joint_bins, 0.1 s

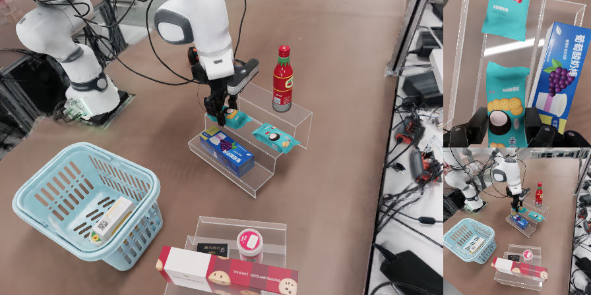R joints 0 12 0 -130 -1 144 11, 549 -6 120, 4 -1 -100, -19 -98 0, 43. Camera 883 -598 734, -36 57 -74, 90 41 -12

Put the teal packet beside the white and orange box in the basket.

126 118 125 127 129 118 123 11
